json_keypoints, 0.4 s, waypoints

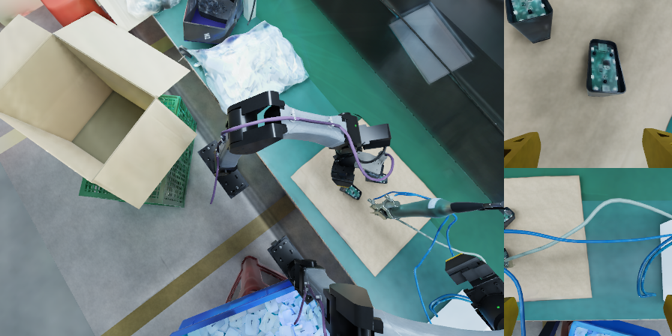R 279 -378 318, 47 -1 -88, 0 -100 1, 93. L 311 -58 102, 7 -48 -88, -84 -50 20, 64. Camera -19 10 857, 12 16 -98, 80 -59 0
{"right": {"points": [222.7, -376.6, 423.6, 279.3, -321.1, 317.3, 279.1, -434.1, 318.3]}, "left": {"points": [301.9, -0.9, 206.6, 275.4, -79.4, 110.2, 345.9, -37.2, 93.0]}}

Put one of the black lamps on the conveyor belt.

{"left": {"points": [301.1, -12.6, 198.0, 268.9, -93.5, 105.6, 340.9, -57.5, 86.1]}}
